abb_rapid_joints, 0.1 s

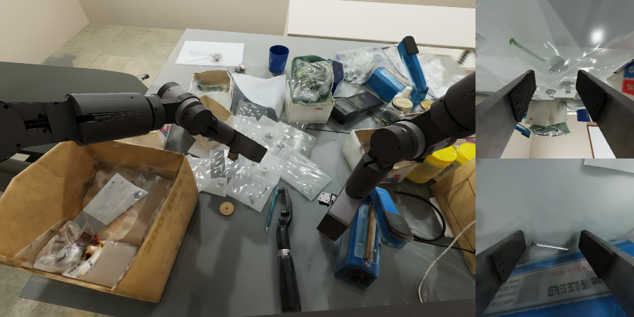R joints 31 95 94 103 -8 20 -31, 347 -262 21, -3 -4 -100, 72 -70 0, 66. L joints -16 110 54 -50 38 -26 -8, 589 -72 43, 42 -39 -82, 67 74 -1, 47. Torso joints 501. Base. Head -3 54. Camera 153 -8 585, 59 -4 -81, -6 -100 0
T_ROB_R: MoveAbsJ [31.5,95.2,94.4,103.3,-8.3,20.0,-31.3], vmax, fine, tool0;
T_ROB_R: g_MoveTo 66.2;
T_ROB_L: MoveAbsJ [-15.6,109.9,54.4,-49.9,38.5,-26.3,-8.1], vmax, fine, tool0;
T_ROB_L: g_MoveTo 47.4;
Set_torso [501.3];
Set_base [0.0,0.0,0.0];
Set_head [-3.4,54.4];

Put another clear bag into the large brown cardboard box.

T_ROB_R: MoveAbsJ [30.1,95.2,93.9,103.8,-8.5,18.1,-31.5], vmax, fine, tool0;
T_ROB_R: g_MoveTo 65.0;
T_ROB_L: MoveAbsJ [-14.4,109.9,55.5,-49.7,38.9,-24.6,-8.2], vmax, fine, tool0;
T_ROB_L: g_MoveTo 47.5;
